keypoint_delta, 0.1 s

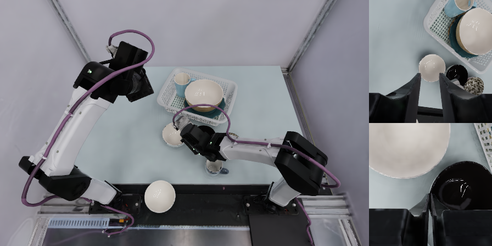R 25 790 367, -30 74 60, 73 -22 65, 3. L -146 518 432, 0 72 69, 93 -25 26, 29. Camera 856, -2 86 51, 100 2 0

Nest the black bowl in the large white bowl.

R495445493498496505492499499 L500500500504499501496501499
